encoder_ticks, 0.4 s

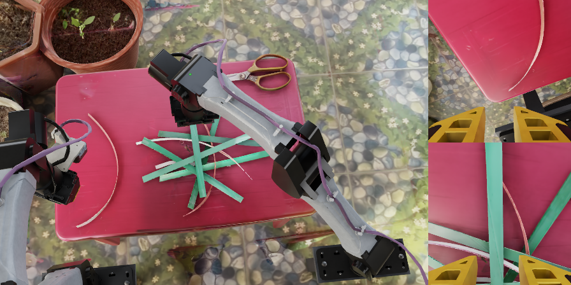R joints 45 145 139 -80 0 42, 357 41 67, 5 4 -100, 5 -100 -4, 29. L joints 5 75 60 -75 0 29, 201 326 132, 0 0 -100, -42 -91 0, 18. Camera 0 27 1013, 30 -3 -95, -9 -100 0
2555,3698,3626,1137,2051,2523,29,2100,2899,2730,1189,2047,2382,18

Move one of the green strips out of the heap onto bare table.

2558,3708,3613,1152,2052,2526,29,2100,2899,2730,1191,2047,2382,18
